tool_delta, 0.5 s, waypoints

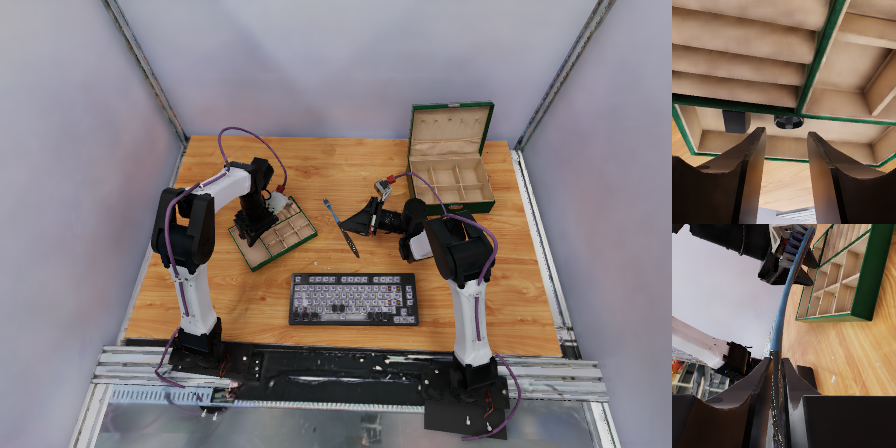R 1 856 510, -97 -4 26, 5 95 32, 8. L -273 926 506, -6 100 -7, 68 -1 -73, 30. Camera 954, -2 86 51, 100 3 0

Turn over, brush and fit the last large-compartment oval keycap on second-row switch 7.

R500500500500500500492 L501501510500500501499
